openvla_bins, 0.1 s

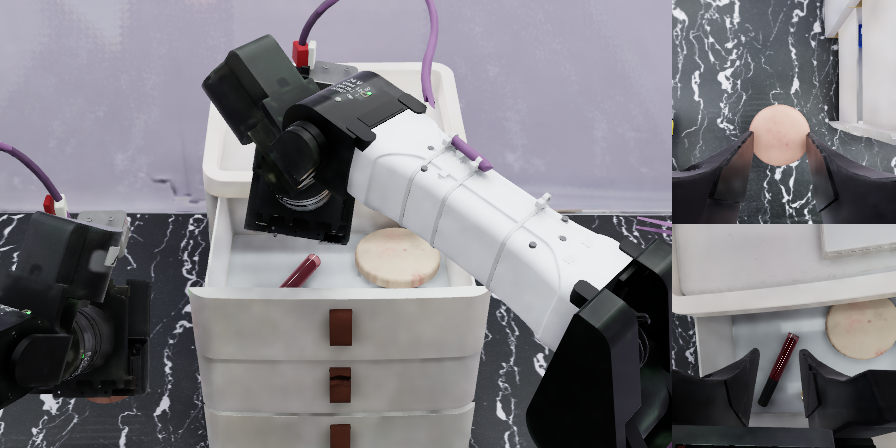R -34 1 839, -1 6 100, 99 14 0, 42. L -215 137 818, -1 7 100, 100 0 1, 53. Camera 737, 1 -80 -60

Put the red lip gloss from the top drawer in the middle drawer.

127 130 130 128 128 128 117 128 128 128 128 128 128 132
